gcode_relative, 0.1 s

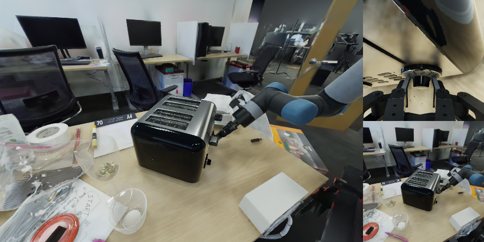R 565 61 49, 30 69 -66, 45 -71 -54, 25. Camera 324 455 424, 64 -52 -56, -62 -78 2

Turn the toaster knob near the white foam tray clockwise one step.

G91 G1 X0.0 Y0.0 Z0.0 A0.0 B0.0 C0.0 S42.6
